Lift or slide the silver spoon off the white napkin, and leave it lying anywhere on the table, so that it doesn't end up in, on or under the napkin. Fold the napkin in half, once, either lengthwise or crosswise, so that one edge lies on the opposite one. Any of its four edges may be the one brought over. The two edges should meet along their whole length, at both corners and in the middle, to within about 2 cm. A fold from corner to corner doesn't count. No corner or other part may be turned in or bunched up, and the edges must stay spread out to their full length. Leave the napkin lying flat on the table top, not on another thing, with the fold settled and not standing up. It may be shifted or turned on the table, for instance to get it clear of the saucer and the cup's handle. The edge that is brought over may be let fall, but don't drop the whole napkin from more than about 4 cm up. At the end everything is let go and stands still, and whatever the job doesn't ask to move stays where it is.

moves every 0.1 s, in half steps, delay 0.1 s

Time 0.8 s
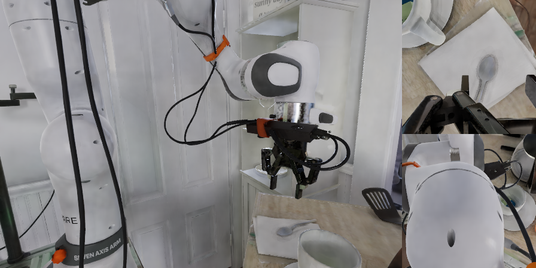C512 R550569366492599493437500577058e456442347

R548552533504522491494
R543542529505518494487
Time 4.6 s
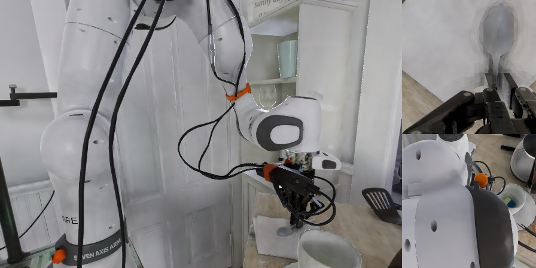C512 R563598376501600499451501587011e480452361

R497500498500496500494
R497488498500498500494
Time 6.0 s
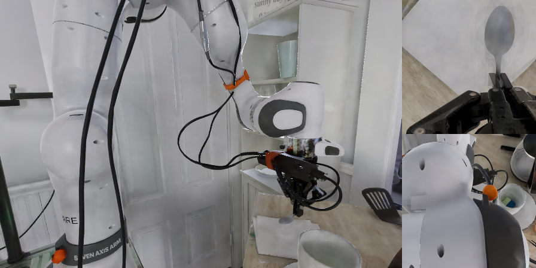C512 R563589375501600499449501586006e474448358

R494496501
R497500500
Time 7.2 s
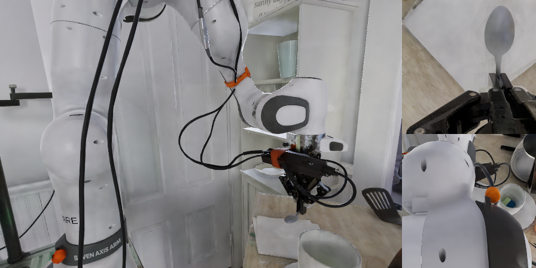C512 R566586373502600499438502578006e474448358

R597518476500442503494
R597522482502442504494
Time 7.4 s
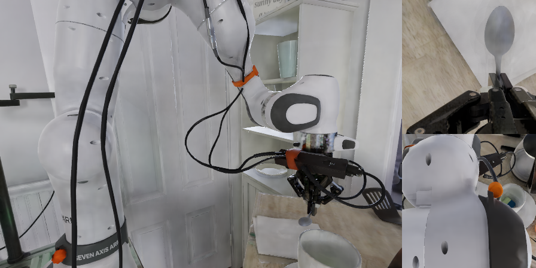C512 R572586370502600499428503569006e477450358

R597524486502440504494
R595524488502440504494
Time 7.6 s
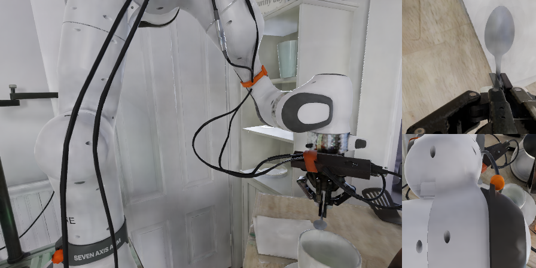C512 R577586368502600498419503558006e481452358

R597524489504440505494
R591536490504450505494
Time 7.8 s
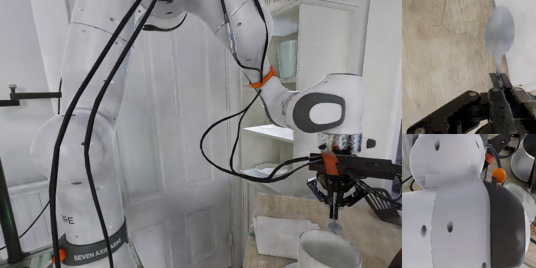C512 R583586366502600498411503546006e485454358

R588548492505458504494
R571562497505472504494
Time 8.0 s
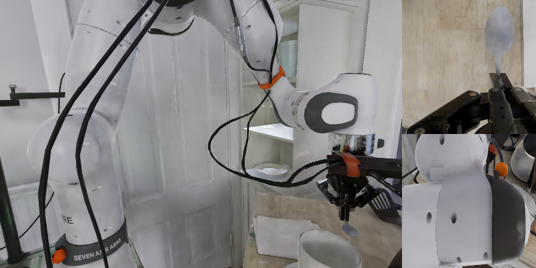C512 R589586364502600497406503535006e489457358

R556572501505484504494
R539564508505490504494
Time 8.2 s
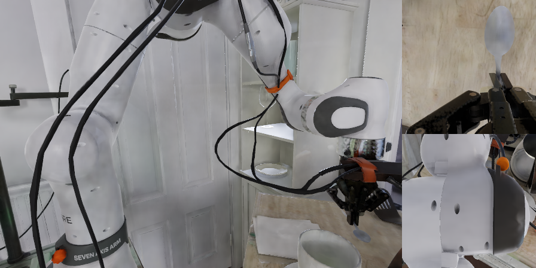C512 R593589362502600497404503529006e492459358

R531554512506494502494
R527538514507494500514
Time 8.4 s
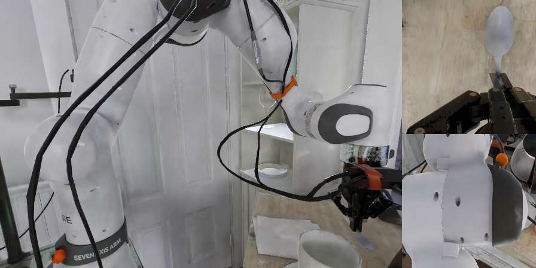C512 R594593362501600496404502528006e495462358

R524528515507496500512
R522520514508496499525
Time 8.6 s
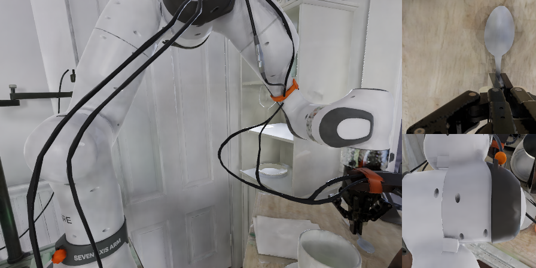C512 R594595362500600496404501527011e496463359

R521520513508496499517
R518520513508496499514
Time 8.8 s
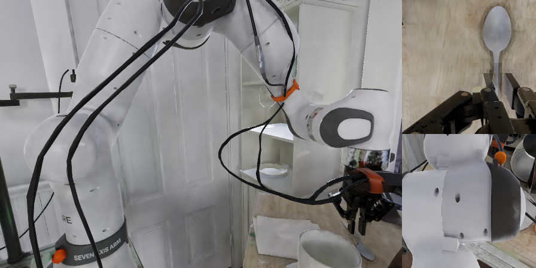C512 R595595362500600496404501527021e497463359

R518520513508496499508
R517520510507498500500
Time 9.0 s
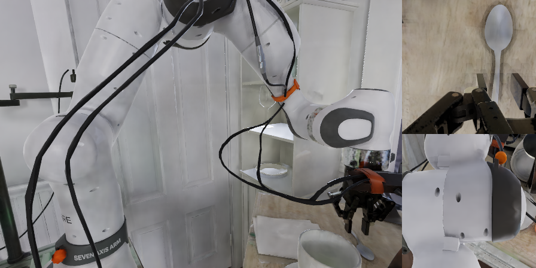C512 R595595362500600497404501527032e497464359

R512516507
R509510504
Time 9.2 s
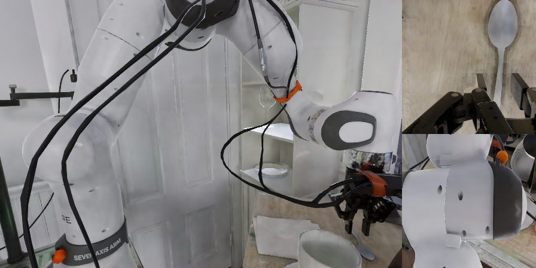C512 R596596363500600499403501526033e498465358

R505504504
hold
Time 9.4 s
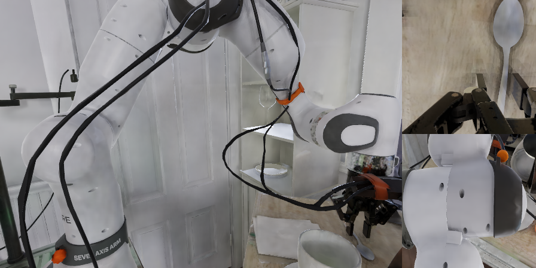C512 R597598363500600500403500526033e499466358

R499494502
R496494499
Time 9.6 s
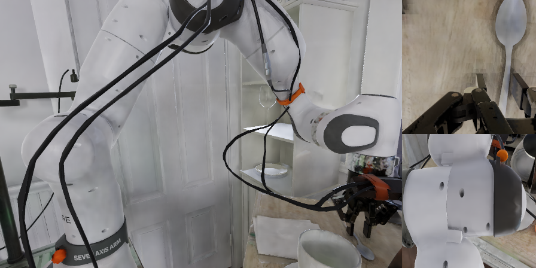C512 R598598364500600500403500526033e500466358

R494488498
R494482498
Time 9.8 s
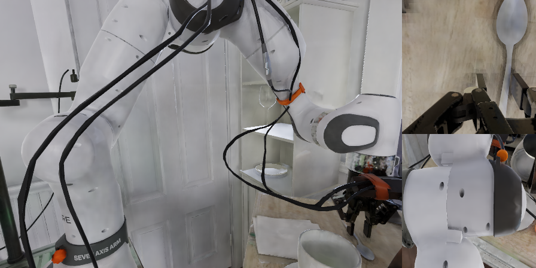C512 R598598364501600500403501526032e500466358

R487462498
R480444497
R450436493
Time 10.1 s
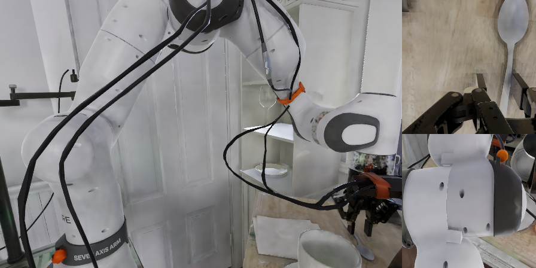C512 R599596364501600500403501526032e499466358

R422436488
R412448485
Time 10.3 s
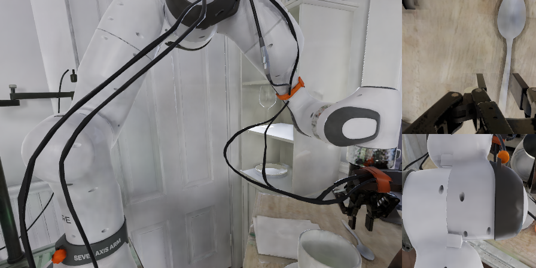C512 R598593364502600501403502526032e497464358

R406462483
R409472483
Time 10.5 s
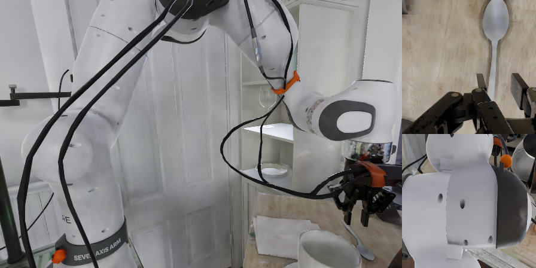C512 R594589364502600502404501526032e494460357

R416480483
R427484484
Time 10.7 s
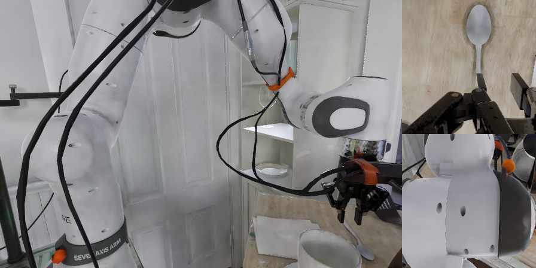C512 R589588363501600502404500527032e490458356

R437486484
R447486484494498498500
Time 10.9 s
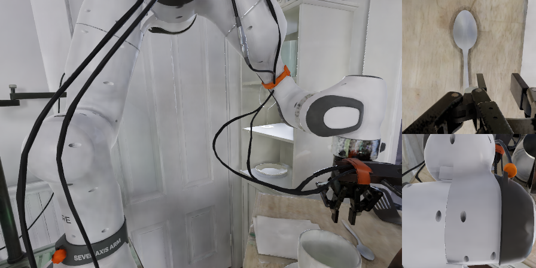C512 R586587363500600502404499527032e488456355

R453488483494498498500
R455488484494498498500
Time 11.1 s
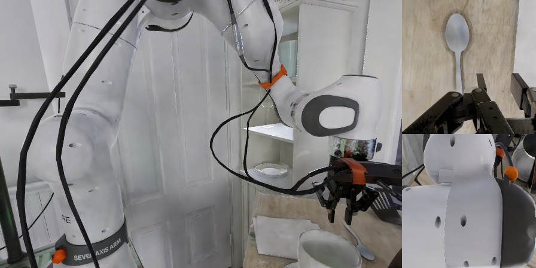C512 R583587363500600502404499527032e486455355

R457488484494498498500
R457488484494498498500
